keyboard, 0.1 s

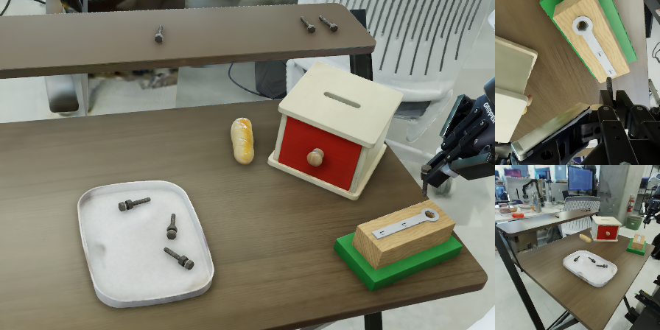R 313 539 686, -45 89 -2, 2 -1 -100, 13. Camera 690, 9 63 77, 99 -15 0

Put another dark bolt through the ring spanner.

> d9 f4 w3 j1 x13
